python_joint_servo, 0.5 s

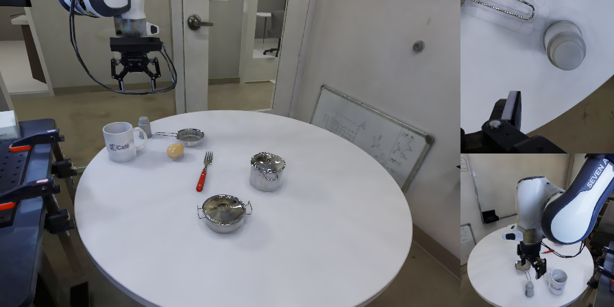R joints 42 26 -6 -130 6 156 -51, 431 307 164, 0 0 -100, -99 13 0, 87. Camera 321 -595 464, 39 76 -52, 90 -42 5
arm.servo_j([0.729, 0.456, -0.103, -2.275, 0.101, 2.719, -0.892])
arm.gripper.move(0.087)

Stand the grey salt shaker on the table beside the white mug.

arm.servo_j([0.728, 0.464, -0.102, -2.264, 0.103, 2.720, -0.894])
arm.gripper.move(0.088)
